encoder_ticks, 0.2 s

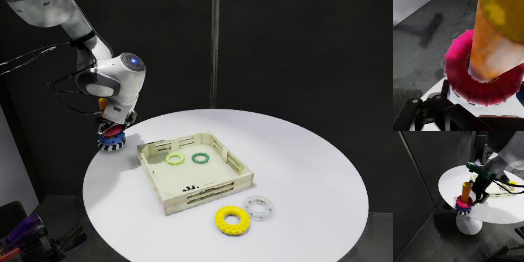R joints 20 32 6 -115 59 147 66, 531 339 71, -4 55 -83, 100 0 -4, 83. Camera 183 -484 522, 60 64 -47, 73 -68 0
2278,2415,2118,734,2719,3715,2795,83

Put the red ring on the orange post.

2277,2432,2124,744,2746,3739,2763,62
